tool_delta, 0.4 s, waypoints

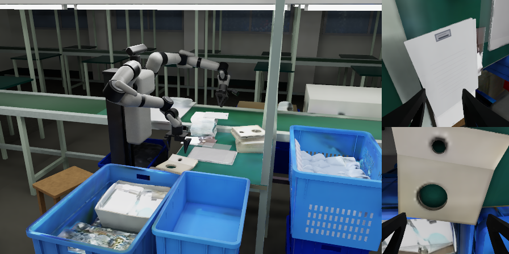R -70 706 1589, -1 100 -2, 93 0 -36, 89. L 196 622 2134, -17 85 -51, -34 -53 -78, 41. Camera 812, 0 34 94, 100 0 0

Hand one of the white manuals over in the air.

R502498501 L504485503495502491499
